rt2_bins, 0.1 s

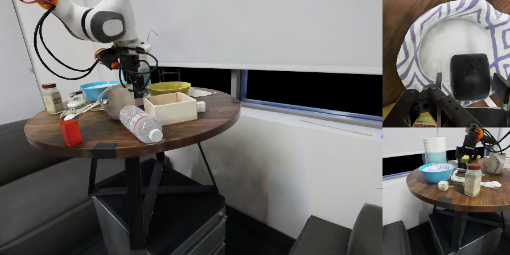R 635 82 36, 19 16 -97, 27 94 21, 68. Camera 75 -612 221, 74 56 -37, 59 -81 -4

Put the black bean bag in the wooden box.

0 128 128 128 128 128 128 59
